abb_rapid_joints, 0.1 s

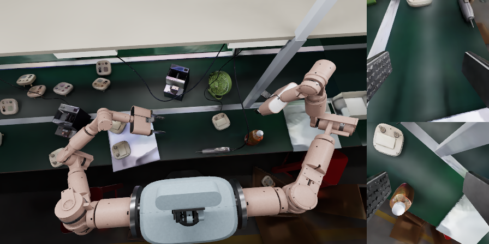R joints -10 50 64 -105 79 139 10, 417 -407 291, 26 1 -96, 60 -78 16, 82. L joints 30 63 -32 -96 -95 65 35, 413 107 112, -3 -79 -61, -100 1 3, 82. Camera 61 9 1125, 34 -2 -94, -7 -100 0
T_ROB_R: MoveAbsJ [-9.8,50.0,63.9,-105.0,78.7,138.6,10.3], vmax, fine, tool0;
T_ROB_R: g_MoveTo 81.9;
T_ROB_L: MoveAbsJ [29.9,62.6,-31.9,-95.9,-94.5,64.6,34.6], vmax, fine, tool0;
T_ROB_L: g_MoveTo 82.0;

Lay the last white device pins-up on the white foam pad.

T_ROB_L: MoveAbsJ [27.3,72.1,-27.9,-90.6,-90.2,61.5,30.5], vmax, fine, tool0;
T_ROB_L: g_MoveTo 81.9;
